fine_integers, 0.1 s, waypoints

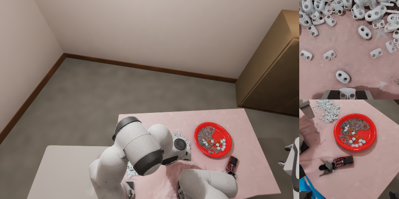R 113 -625 370, 21 24 -95, 74 -67 0, 78. L 197 -132 45, 1 0 -100, -17 -99 0, 16. Camera -107 20 1199, 57 1 -82, -1 -100 -2
11271,-62461,36978,-27199,-12102,-4472,7800,19701,-13193,4483,31296,-2636,103,1592

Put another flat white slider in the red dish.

11285,-62399,36920,-27186,-12092,-4547,7800,22116,-23359,7410,31406,-40,-7,1139
